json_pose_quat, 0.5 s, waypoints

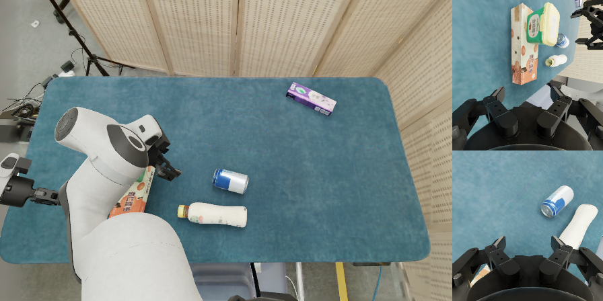R 480 174 139, 11 -40 -91, -79 -59 16, 85. L 337 434 130, -6 -76 -64, -1 -64 77, 85. Camera 263 -1 839, 36 2 -93, 8 -100 1
{"right": {"position": [0.480, 0.174, 0.139], "rotation": [0.158, 0.880, -0.426, 0.138], "gripper": 0.085}, "left": {"position": [0.337, 0.434, 0.130], "rotation": [0.422, 0.906, -0.015, -0.026], "gripper": 0.085}}

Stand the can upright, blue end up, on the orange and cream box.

{"right": {"position": [0.467, 0.096, 0.130], "rotation": [0.231, 0.715, -0.632, 0.191]}, "left": {"position": [0.337, 0.434, 0.129]}}
